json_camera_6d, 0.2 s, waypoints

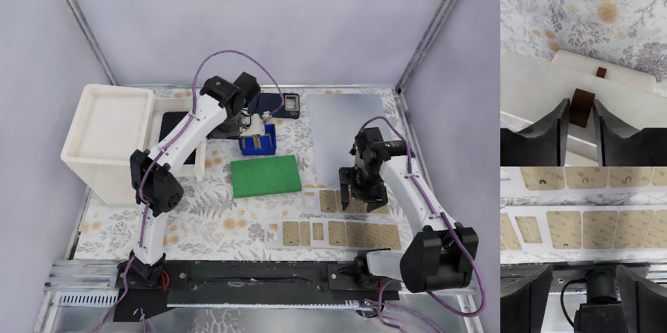R 304 113 892, 2 44 90, 100 5 -4, 67. L -112 -99 920, -15 21 97, 5 98 -20, 24. Camera 951, -1 -51 -86
{"right": {"position": [0.304, 0.113, 0.892], "rotation": [0.065, -0.895, 0.442, 0.998, 0.051, -0.042], "gripper": 0.067}, "left": {"position": [-0.112, -0.099, 0.920], "rotation": [0.987, -0.017, 0.158, 0.049, 0.978, -0.202], "gripper": 0.024}}

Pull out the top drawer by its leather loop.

{"right": {"position": [0.304, 0.113, 0.892], "rotation": [0.065, -0.895, 0.441, 0.998, 0.051, -0.042], "gripper": 0.066}, "left": {"position": [-0.111, -0.098, 0.919], "rotation": [0.986, -0.045, 0.162, 0.078, 0.976, -0.202], "gripper": 0.000}}
